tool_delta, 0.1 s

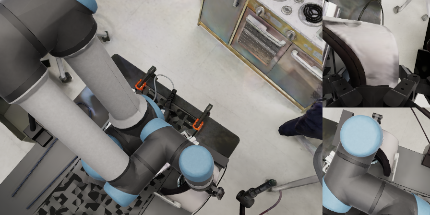R 123 950 64, 16 98 -10, 81 -19 -56, 85. Camera 1073, 0 95 32, 100 0 0

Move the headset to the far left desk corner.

R500500502501500499460
